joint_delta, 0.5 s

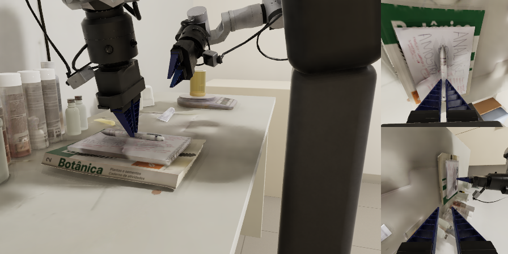R joints -19 -58 20 -88 -116 70 88, 328 -170 143, -2 83 -55, 0 55 83, 30. L joints -45 47 -50 -105 65 78 35, 317 95 68, 1 -26 -97, -5 -97 26, 10. Camera 15 656 244, 29 -92 -26, -95 -30 0

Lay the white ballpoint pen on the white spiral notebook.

R500500500500500500500501 L511492504517492495515490
